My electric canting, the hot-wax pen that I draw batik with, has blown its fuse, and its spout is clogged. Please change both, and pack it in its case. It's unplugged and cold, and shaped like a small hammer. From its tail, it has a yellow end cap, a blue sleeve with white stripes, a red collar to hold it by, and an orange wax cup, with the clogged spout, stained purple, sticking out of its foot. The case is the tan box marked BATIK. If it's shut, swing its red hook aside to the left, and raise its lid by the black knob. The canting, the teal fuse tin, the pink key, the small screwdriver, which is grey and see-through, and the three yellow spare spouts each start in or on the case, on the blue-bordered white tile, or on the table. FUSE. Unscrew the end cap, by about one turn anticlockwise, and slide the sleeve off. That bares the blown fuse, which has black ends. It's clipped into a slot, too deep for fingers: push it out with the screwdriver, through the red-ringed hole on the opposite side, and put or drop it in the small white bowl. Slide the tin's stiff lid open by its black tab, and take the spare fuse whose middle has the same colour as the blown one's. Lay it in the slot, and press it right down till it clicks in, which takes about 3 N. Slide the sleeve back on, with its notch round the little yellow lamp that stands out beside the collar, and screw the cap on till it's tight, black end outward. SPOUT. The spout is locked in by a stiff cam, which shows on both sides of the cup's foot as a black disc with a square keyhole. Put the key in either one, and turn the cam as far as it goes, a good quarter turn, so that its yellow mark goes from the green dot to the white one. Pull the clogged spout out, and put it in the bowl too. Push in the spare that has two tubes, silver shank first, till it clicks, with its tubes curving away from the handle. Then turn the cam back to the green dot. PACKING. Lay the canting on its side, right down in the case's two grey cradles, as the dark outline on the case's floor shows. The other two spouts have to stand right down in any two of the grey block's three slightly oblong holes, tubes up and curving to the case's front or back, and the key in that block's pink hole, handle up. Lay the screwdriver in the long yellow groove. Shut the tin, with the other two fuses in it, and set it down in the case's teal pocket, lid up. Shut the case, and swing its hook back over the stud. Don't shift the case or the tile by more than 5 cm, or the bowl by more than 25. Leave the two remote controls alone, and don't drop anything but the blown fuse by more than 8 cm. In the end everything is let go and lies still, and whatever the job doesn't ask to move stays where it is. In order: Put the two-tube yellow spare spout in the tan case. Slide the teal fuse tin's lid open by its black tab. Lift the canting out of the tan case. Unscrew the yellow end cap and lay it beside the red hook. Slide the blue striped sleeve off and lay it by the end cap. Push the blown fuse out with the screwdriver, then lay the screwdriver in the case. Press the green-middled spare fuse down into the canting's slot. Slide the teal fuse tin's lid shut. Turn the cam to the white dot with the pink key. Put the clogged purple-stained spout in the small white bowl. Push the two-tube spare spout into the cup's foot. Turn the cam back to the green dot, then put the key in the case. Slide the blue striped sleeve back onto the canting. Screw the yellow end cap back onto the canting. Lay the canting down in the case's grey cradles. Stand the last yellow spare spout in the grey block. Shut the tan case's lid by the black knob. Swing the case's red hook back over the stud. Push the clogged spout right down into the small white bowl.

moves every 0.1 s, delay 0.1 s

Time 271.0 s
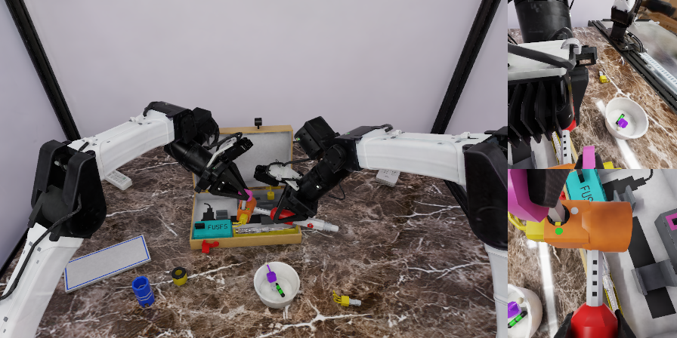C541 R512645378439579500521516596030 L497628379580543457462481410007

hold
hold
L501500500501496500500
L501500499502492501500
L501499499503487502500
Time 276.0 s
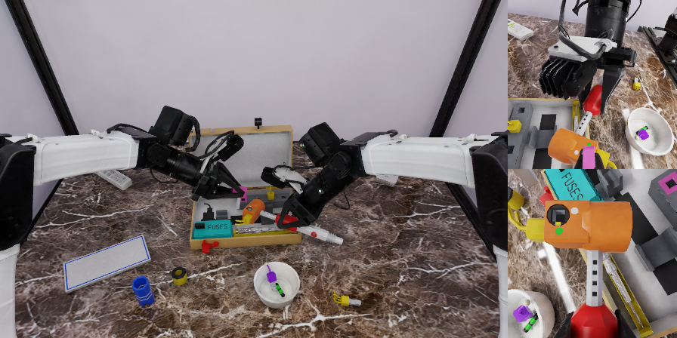C541 R516646375441580504544529585030 L493628383588548497506482402007

R507479513495524506490 L493491534508466500500
R507480513495524506490 L493490533508466500500
R507479513495524506490 L494487534509465499500
R507479512495525506490 L496487532509466499500
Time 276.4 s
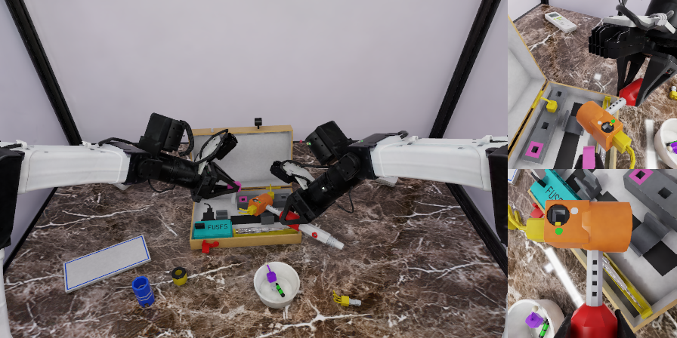C541 R518645376441580509559536572030 L489631390583550522533486407007

R508478512495525506490 L497488529509466499500
R508479513495525506490 L497489529510465498500
R506479511496524506490 L496490529510464498500
R505480510496523506490 L496489529510464497500
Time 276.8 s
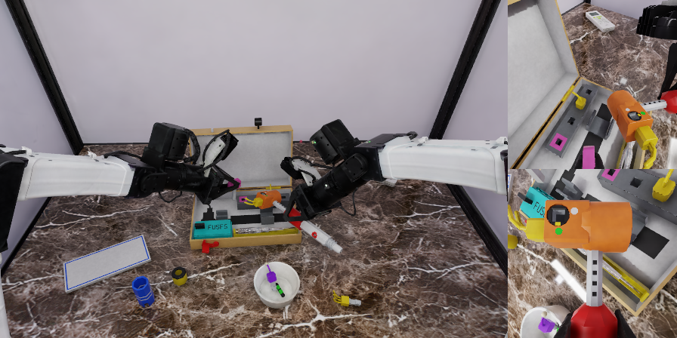C541 R520643376442580515572542555030 L489634395573552544556491418007

R506480510496523506490 L497490528510464497500
R506479511496523506490 L496495527510464497500
R506479511496524506490 L496504524508463498500
R506480511496524505490 L496512523507463498500
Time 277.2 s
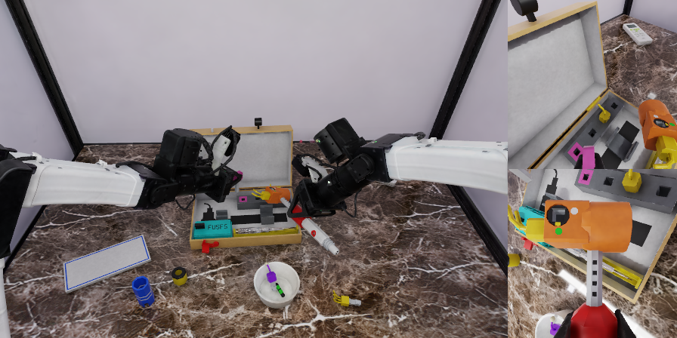C541 R522641377445581520581547536030 L491633400559548565575496434007

R507481510495524505490 L495513521506463498500
R508481510495524505490 L495506522508462497500
R508482508495524505490 L497497522510462496500
R509481507494524505490 L498491522512462495500
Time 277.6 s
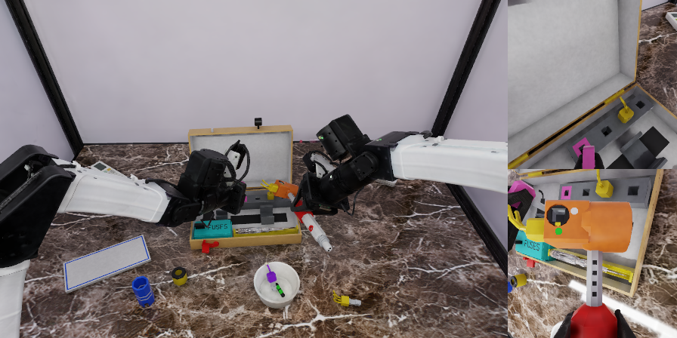C541 R524639378448581526585550515030 L492644402538550578590501456007

R510482505494524504490 L497493518512462495500
R509484504494523504490 L494497515511463496500
R507485504496518503490 L490496510509470497500
R505485504498514503490 L487498505507476498500
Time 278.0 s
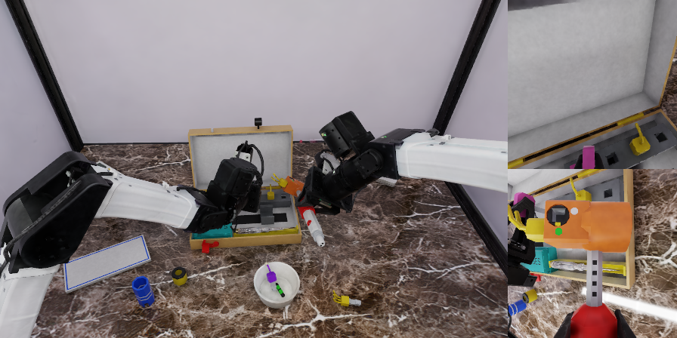C541 R526637379451582529585552494030 L495646407517544588598501480007

R503485504499511502490 L486498502506481498500
R503484504500510502490 L489497502506484498500
R502483505501509503490 L493499501506486498500
R501481505502509503490 L495501500506487499500
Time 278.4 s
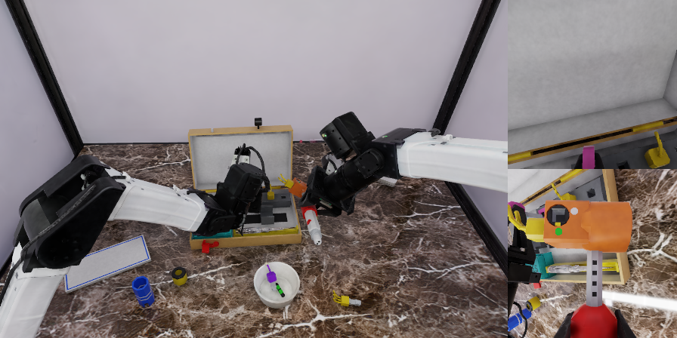C541 R528638378454584529584552484030 L493648407508543590599502490007

R500480506502508503490 L496501499506488499500
R500480506503507503490 L496499499505489499500
R499481505503505502490 L497499498504491498500
R498481506504504502490 L497499498504492499500
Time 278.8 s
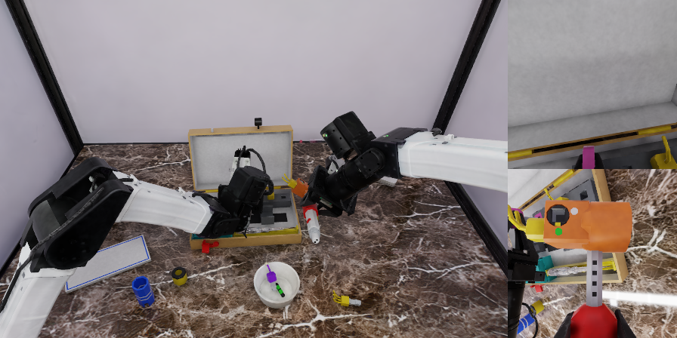C541 R529638378455584530583552478030 L493648408504541591600502495007

R498480506505503502490 L498498497504494499500
R497480507505502502490 L498498497503494499500
R496481506505501503490 L498497496503494499500
R497485505504501502490 L498498497503495499500
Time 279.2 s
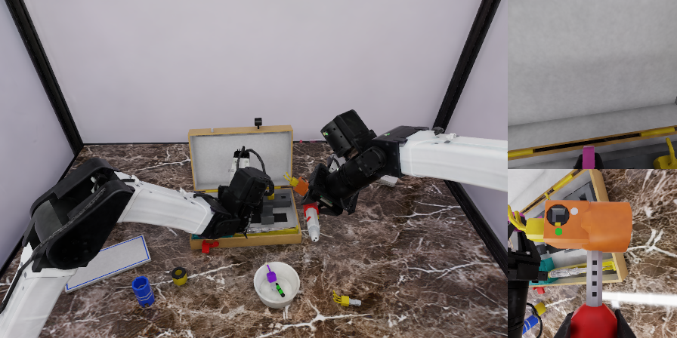C541 R528635379455583532582553478030 L492649408502541591600501497007

R498493502 L499497497503496500500
L499498498502497500500
R499502501 L500499498
R500503501
